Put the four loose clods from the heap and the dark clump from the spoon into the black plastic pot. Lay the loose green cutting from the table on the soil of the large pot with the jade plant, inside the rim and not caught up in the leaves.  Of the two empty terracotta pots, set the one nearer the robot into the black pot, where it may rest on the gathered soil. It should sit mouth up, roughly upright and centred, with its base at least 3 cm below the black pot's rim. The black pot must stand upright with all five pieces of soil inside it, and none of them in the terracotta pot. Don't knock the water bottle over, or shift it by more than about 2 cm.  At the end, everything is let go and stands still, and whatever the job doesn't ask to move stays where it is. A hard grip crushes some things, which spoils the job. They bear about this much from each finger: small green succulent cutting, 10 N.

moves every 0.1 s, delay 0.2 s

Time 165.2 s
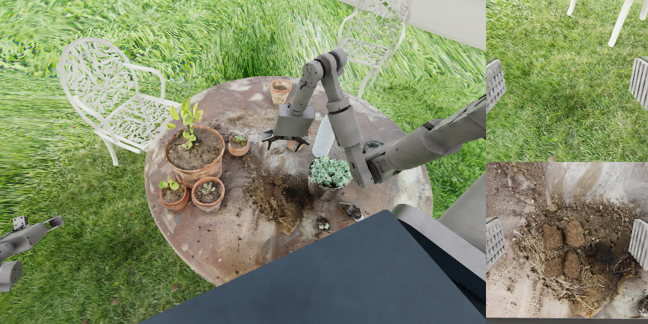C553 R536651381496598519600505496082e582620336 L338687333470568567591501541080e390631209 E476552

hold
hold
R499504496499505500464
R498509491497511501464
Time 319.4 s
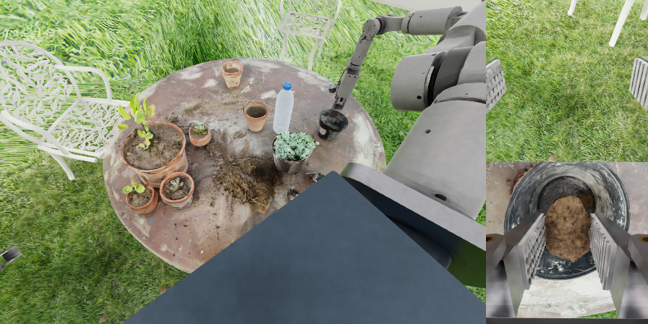C555 R593666428501600500531499595031e629548376 L319687288454568557579501562080e401631181 E464554

R499513500
R498513500
R498511500
R499510500
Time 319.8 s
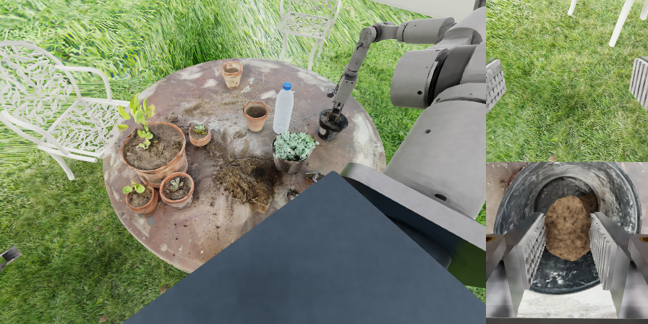C555 R593672428501600500531499595031e628553375 L319687288454568557579501562080e401631181 E464554

R499509500
R499508500
R499508500
R499507500
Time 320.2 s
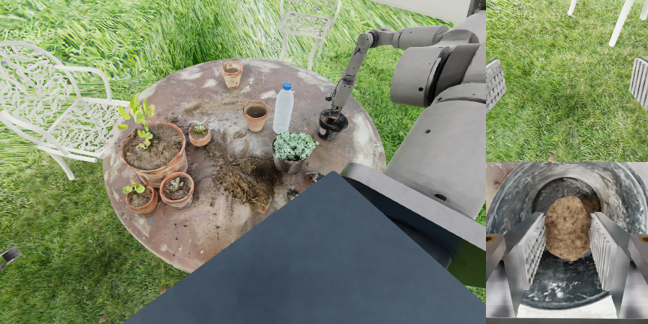C555 R593676428501600500531499595031e628557375 L319687288454568557579501562080e401631181 E464554

R499506500
R500504500
R500504500
R500504500
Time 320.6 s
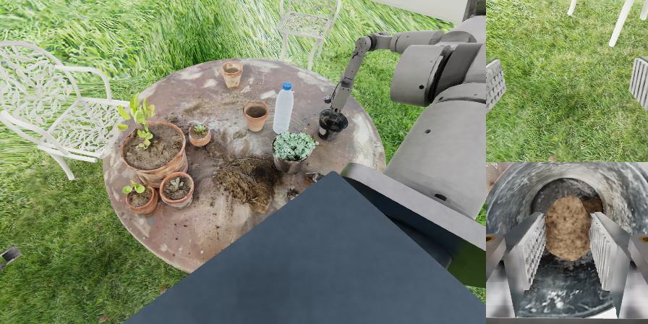C555 R593678428501600500531500595031e627560375 L319687288454568557579501562080e401631181 E464554

R499504500
R499504500
R499504500
R500504500
